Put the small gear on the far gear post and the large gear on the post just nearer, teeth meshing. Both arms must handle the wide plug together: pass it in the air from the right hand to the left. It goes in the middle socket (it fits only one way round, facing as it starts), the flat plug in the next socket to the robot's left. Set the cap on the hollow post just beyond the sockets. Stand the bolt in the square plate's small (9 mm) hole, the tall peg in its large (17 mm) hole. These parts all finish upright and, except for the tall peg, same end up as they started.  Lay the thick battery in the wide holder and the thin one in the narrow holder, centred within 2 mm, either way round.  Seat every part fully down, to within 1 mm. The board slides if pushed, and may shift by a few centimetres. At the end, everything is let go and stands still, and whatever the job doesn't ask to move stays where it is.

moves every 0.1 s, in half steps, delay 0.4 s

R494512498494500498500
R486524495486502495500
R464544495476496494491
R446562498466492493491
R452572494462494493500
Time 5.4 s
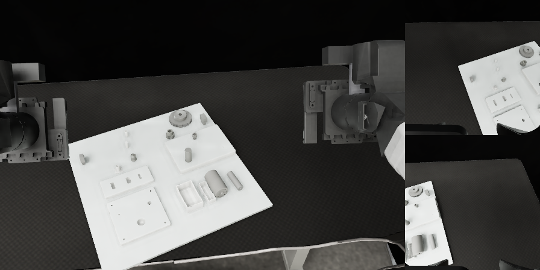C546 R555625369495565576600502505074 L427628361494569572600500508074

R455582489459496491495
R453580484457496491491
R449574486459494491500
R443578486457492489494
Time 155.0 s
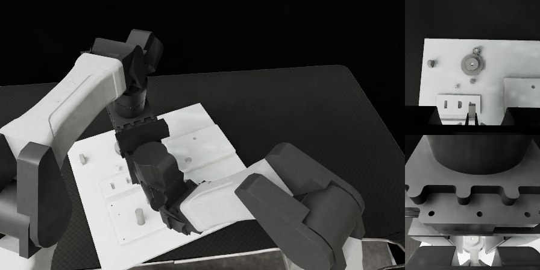C546 R461656385457515589590500543010 L462647384478589540589501545027

R500508500
R500508500
R500512498
R502514498
R502516498
R502518498
R502516498
R502514498
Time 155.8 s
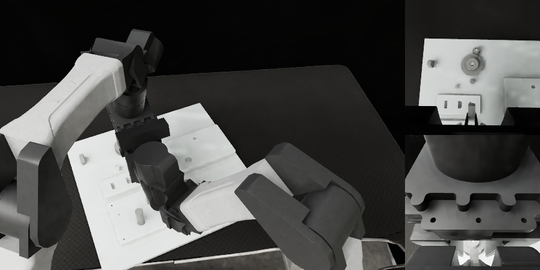C546 R461654385457513589590501543010 L462647384478589540589501545027

R500514498
R500512500
R500510500
R500508500
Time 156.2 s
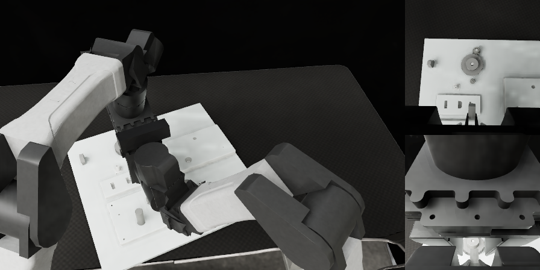C546 R461655385457513589590501543010 L462647384478589540589501545027

R500504500
hold
hold
L499510514502504498500
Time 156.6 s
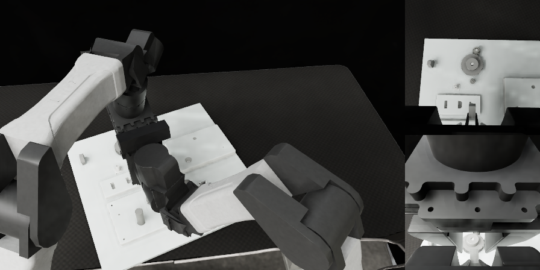C546 R461656385457513589590500543010 L462647384478589540589501545027

L500520528506504496500
L500520528506504496500
L496530524504504498500
L493538515
L489544509
L485544507
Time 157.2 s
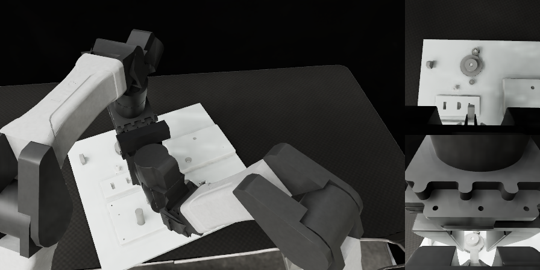C546 R461656385457514589590500543010 L462647385479589541589501545027

L485540509
L487534511
L489536507496502498500
L488538503494502500500
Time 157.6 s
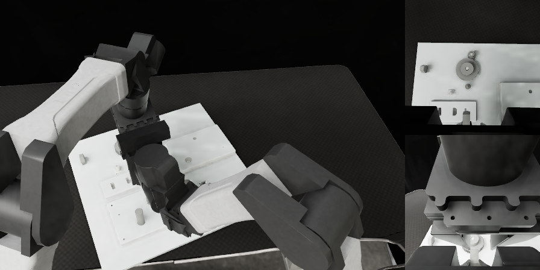C546 R461656385457514589590500543010 L462650387479588543590500544027

L488540499492502499500
L488534497492502499500
L488530497494502500500
L490524497
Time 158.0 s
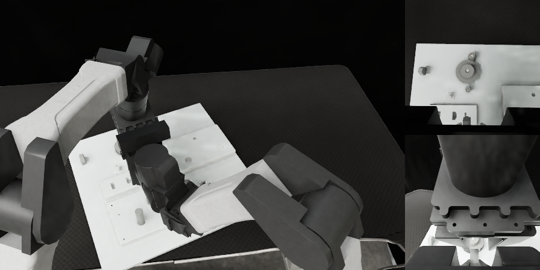C546 R461656385457514589590500543010 L461652388479588544590499544027

L490522495
L490522497
L490522497
L492516497
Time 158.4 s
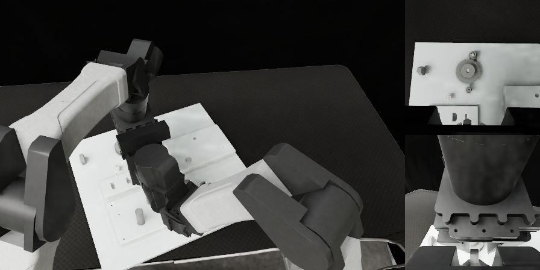C546 R461656385457514589590500543010 L461654389479588542590500544027

L496508500
hold
hold
hold
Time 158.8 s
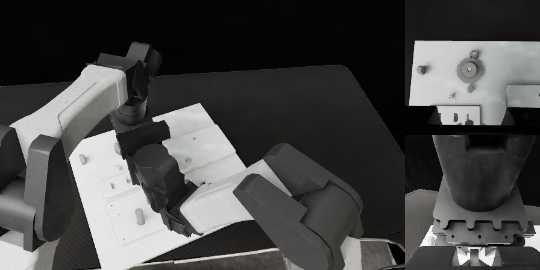C546 R461656385457514589590500543010 L460656388479589541590501544027

hold
hold
L500500498500498500473
L500500500500498500473
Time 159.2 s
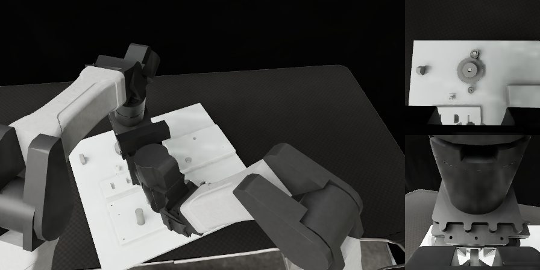C546 R461656385457514589590500543010 L460656388480589541590501543027

L500500500500498500487
L502498500500500500490
L502498500500500500490
L502498500500500500490
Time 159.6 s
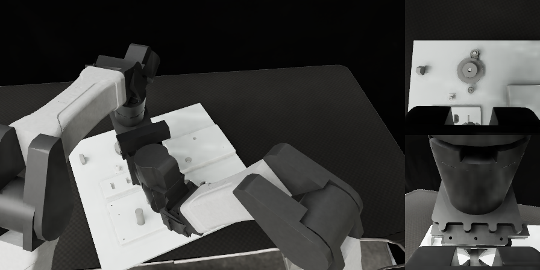C546 R462656385458514589590500543010 L460657388480589541590501543011

hold
hold
R500502500500500500514
R498500500500500500514
R500500500500500500514
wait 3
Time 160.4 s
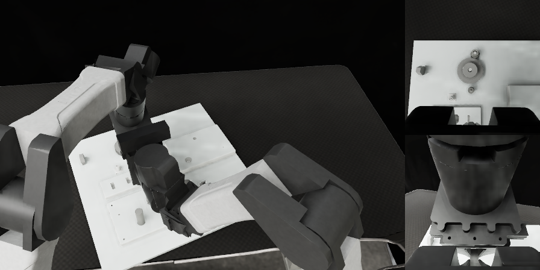C546 R462656385458514590590500543018 L460657388480589541590501543010

hold
R507496486500502502500
R516492475502502504500
R523492456
R523478442502500506500
R532456446501502508500
R544442455497504510500
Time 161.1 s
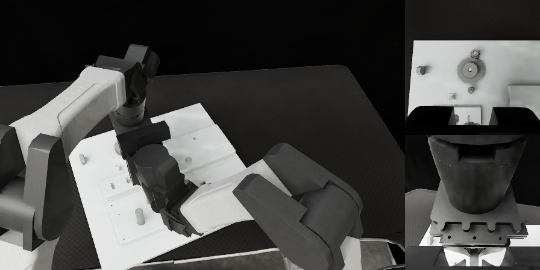C546 R462658385458515589590500543023 L460657388480589541590501543010

R568440475495508510500 L502506502501502492490
R585454486489512507500 L506516502501504484490
R579468494488512505500 L510518503503506482490
R585476496486512503500 L493534491499502484490
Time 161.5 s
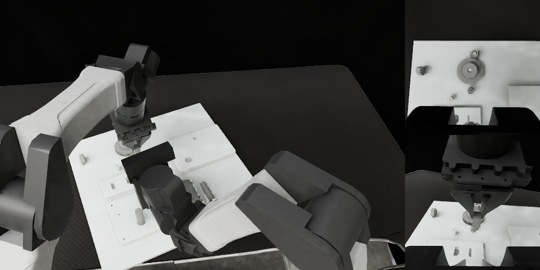C546 R467665375456523587589496546023 L460657389480589541590501543010

R585478490484510503500 L478538478497500486490
R577482486484508503500 L474530476497500488490
R579476486484508503500 L475512486503500490490
R581476486482508503500 L482492501511502491490
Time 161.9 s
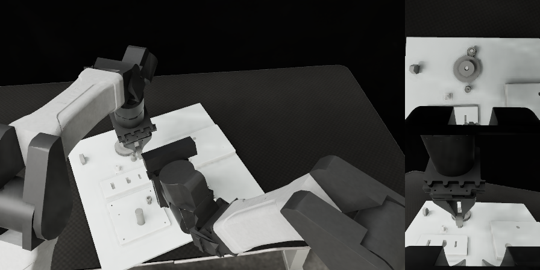C546 R478660373461526588591497542023 L461659388484590540590497543010

R578480482484508503500 L491484509517504493490
R580474482482510503500 L492488503514504495490
R578470480482510503500 L488496499510502497490
R562474481484508503500 L488492499508502497490
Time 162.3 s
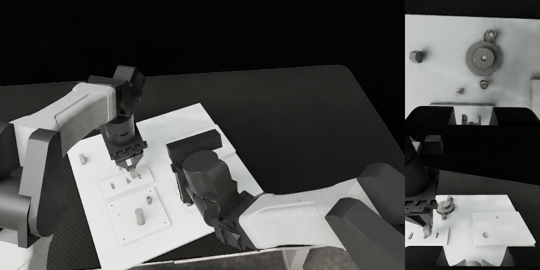C546 R491659372466534588593497537023 L456669383486594531589498545010

R564466481484508503500 L490486501510502497490
R566460479482508503500 L496480506510502497490
R551458484486508505500 L498480504510504497490
R553440490489508507500 L498478504510504497490
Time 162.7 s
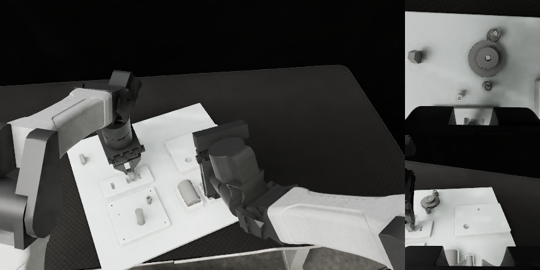C546 R504655371472541586595498532023 L454672383487594531589497545010

R555432490489508507500 L498478502510502497490
R547440492493506508500 L498480504510502499490
R555436490492508505500 L500484504508500499490
R557436486490506505500 L500492504
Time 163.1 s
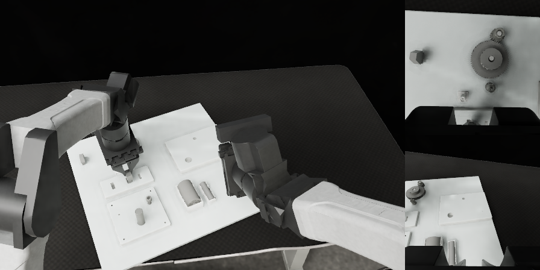C546 R515654369477551583596498528023 L454672383488594531589497545010

R553440488492506503500
R559432486494506504500 L498506496
R562432483492504501500 L498504496
R557436486492504501500
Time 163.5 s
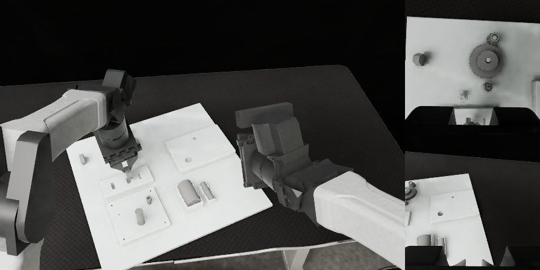C546 R523649368480557580597500524023 L454669383489593536589493544010

R563432487494506500500
R563432483492504499500
R562436483492504499500
R553436492498504500500
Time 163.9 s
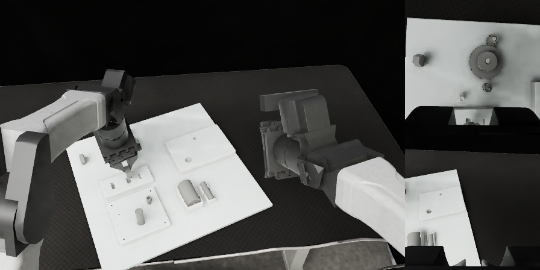C546 R534644367485562577598501518023 L454670383489593536589493544010

R538444497502504500500
R530452500504504500500
R526456504506504500500
R523458508506504502500
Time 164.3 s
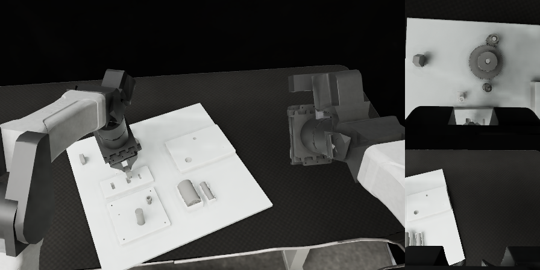C546 R545636367490567574599501512023 L454670383489593536589493544010

R519462508506504502500
R517464509506502500500
R514464507508502501500
R514464507508502501500
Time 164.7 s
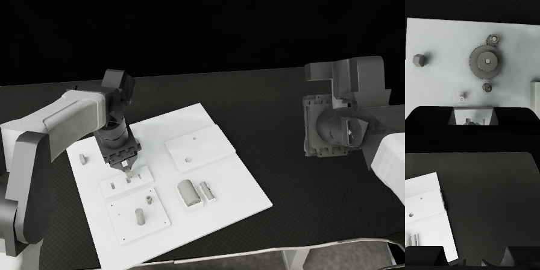C546 R550632367493567574600501509023 L454670383489593536589493544010

R515462509508504501500
R513464509508504501500
R507466509508502501500
R506472504508500501500
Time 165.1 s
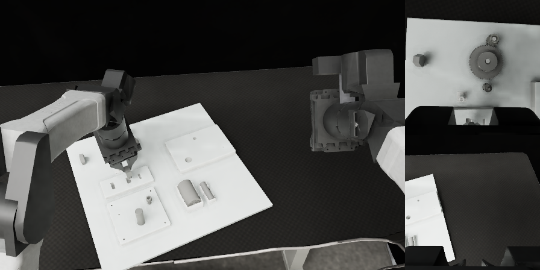C546 R552630367494567574600501507023 L454670383489593536589493544010

R504474504508500501500
R504474504508500501500
R504474504508500501500
R504474504508500503500
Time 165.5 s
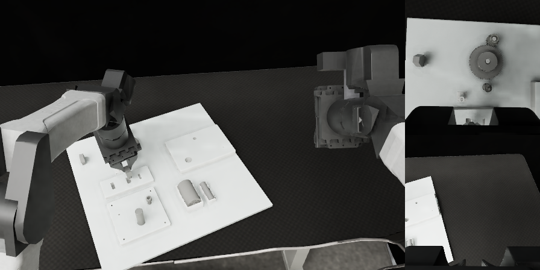C546 R554629368495567574600501506023 L454670383489593536589493544010

R502480502506500500500
R500486500
R498492498
R498494498
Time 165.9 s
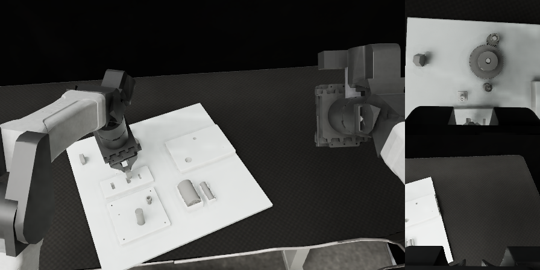C546 R554627368495566575600501506023 L454670383489593536589493544010

R498494498
R498494498
R500494498
R500496498
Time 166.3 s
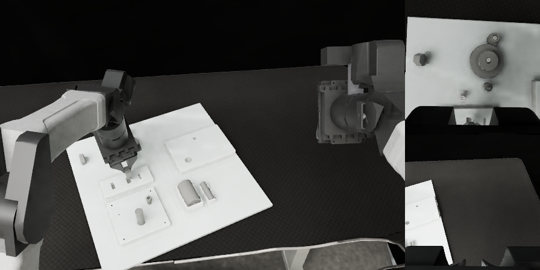C546 R554626369494565576600501506023 L453670383489593536589493544010

hold
hold
hold
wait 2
L500500500
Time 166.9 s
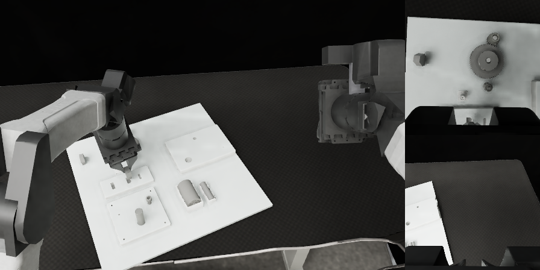C546 R554625369494564576600501506023 L453670383489593536589494544010

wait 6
L500504500
L500508498498500500490
L500512498
L498516498496500502490
L498518498
L498520496
L500522496
L500524496494500502490
L500524496494500502490
L500524496494500500490
L500524496494500500490
L500522496494500502490
L500520498
L500512498
hold
hold
hold
hold
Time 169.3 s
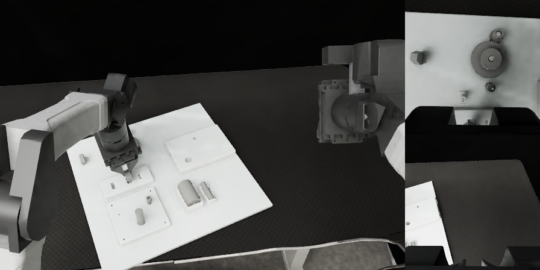C546 R554625369494564576600501506023 L453672383489594533589495545010

L500502500
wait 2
L498502500
L496502500
L494502500
L492502501
L490504503
L488504505
L488504505
L488504505
L488504503
L490502503
L490502503
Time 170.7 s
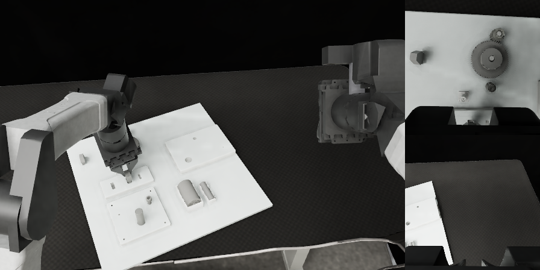C546 R554625369494564576600501506023 L453673383489594533589495545010

L492502503
L494500502
L494496502
L494494502
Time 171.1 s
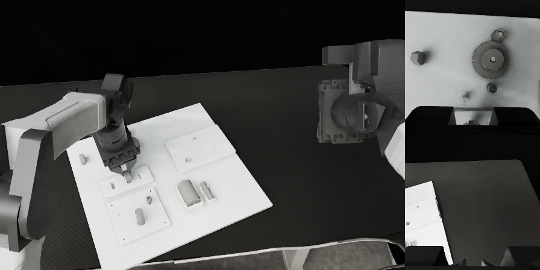C546 R554625369494564576600501506023 L453673383490594533589494545010

L494494502
L494494502
L494494502
L494494502
L494496502
L496496502
L496496502
L496498502
L498500500504500504490
L500504500504500506490
L502506498503500508490
L502508498503500510490
L504510498505498510490
L504510498503498508490
L504510498504498506490
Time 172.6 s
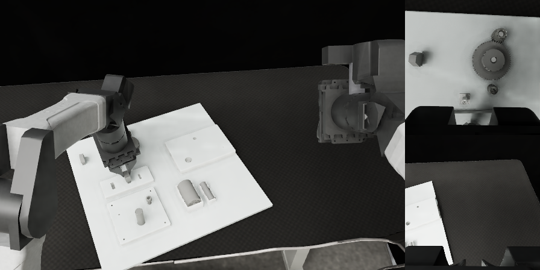C546 R554625369494565576600501506023 L453674383490594533590495544010

L502510498
L502510498
L502510496
L502510498
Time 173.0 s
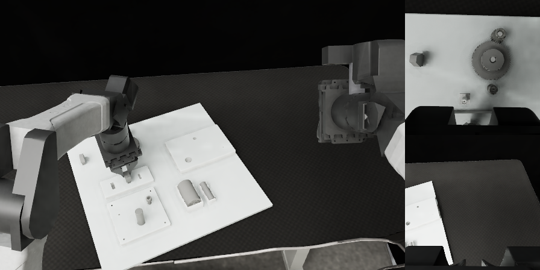C546 R554625369494565576600501506023 L453674383486593533590497544010

L502506498
hold
hold
hold
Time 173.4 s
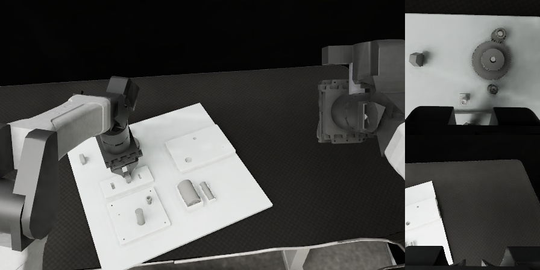C546 R554625369494565576600501506023 L453674383485593534590498544010

hold
hold
hold
hold
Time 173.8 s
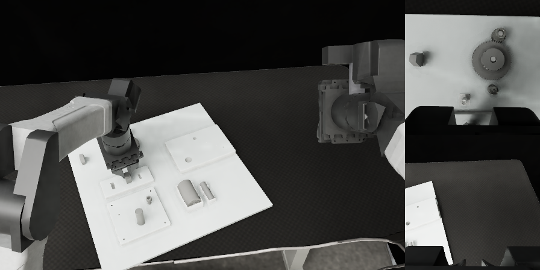C546 R554625369494565576600501506023 L453675383484592535590499544010

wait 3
L502498498498500498522
L502496498498500498522
L502496498498500498520
L508496497
L514480499503504492500
L516466499507504490500
L518442503513504489500
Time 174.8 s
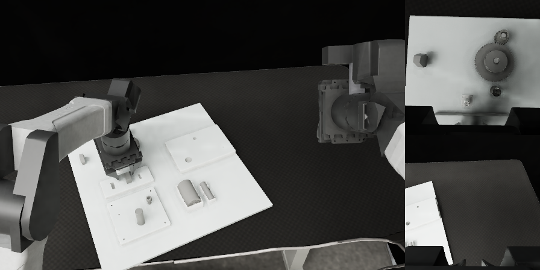C546 R554625369494565576600501506023 L451675383482592535589500545032

L519416510521506488500
L508410507515514489500
L496418496505522490500
L470450498492526493500
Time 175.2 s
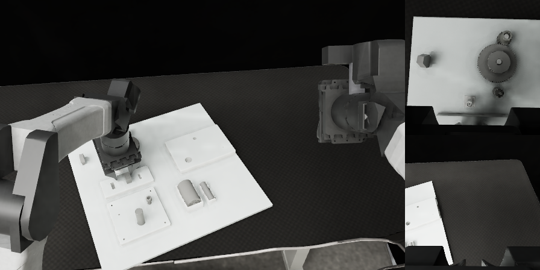C546 R554625369494565576600501506023 L451674383481592535589501546031

L448470502483526493500
L453478508483524493500
L451490514480524494500
L459510513476526494500
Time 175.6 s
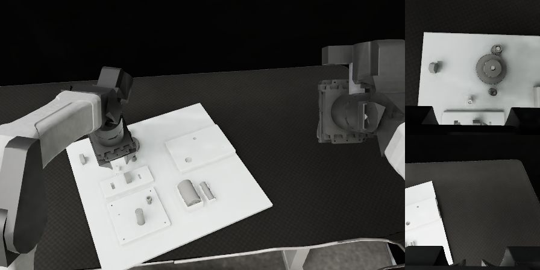C546 R554625369494565576600501506023 L449665383482589541590497544031

L463518509474526494500
L484514501479522492500
L490512503485518491500
L498510506489514489500
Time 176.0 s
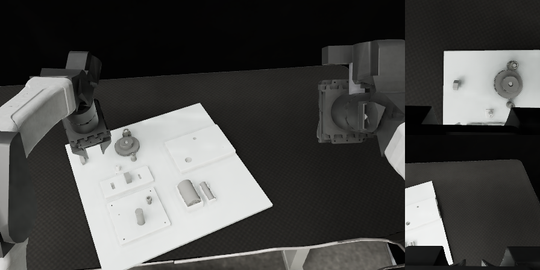C546 R554625369494565576600501506023 L436660387482590539591500541031

L499512516493512489500
L497514516493510489500
L499512514495510490500
L503510512495510490500
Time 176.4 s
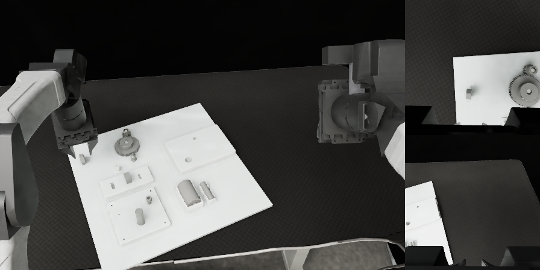C546 R554625369494565576600501506023 L429663389482593533593504537031

L507508513495510490500
L509508515497510490500
L507508513497508488500
L509508511497508488500
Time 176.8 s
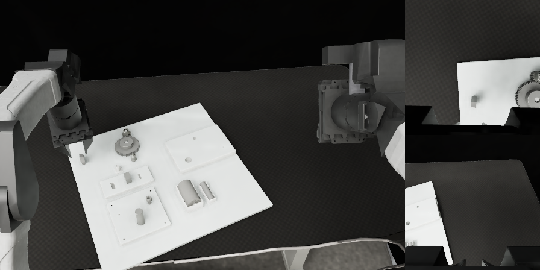C546 R554625369494565576600501506023 L425665391482593532593505537031

L511506511497510488500
L517504509497510490500
L521502508497510490500
L521502508497510490500
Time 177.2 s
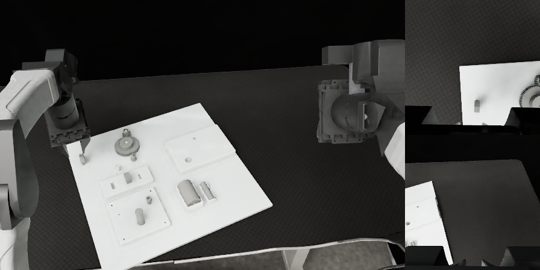C546 R554625369494565576600501506023 L423666392482593532593505538031

L521502508497510490500
L520504504497510490500
L516504497497508492500
L510502495496504496500
